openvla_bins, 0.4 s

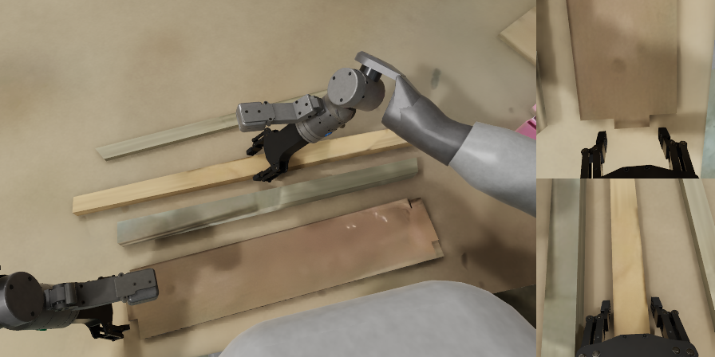R -23 -29 820, -64 42 65, -23 -91 35, 49. L -251 219 711, 23 30 93, 26 90 -35, 62. Camera 777, 0 -37 -93

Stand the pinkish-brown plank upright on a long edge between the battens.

133 120 108 129 130 128 182 129 131 135 126 123 131 217
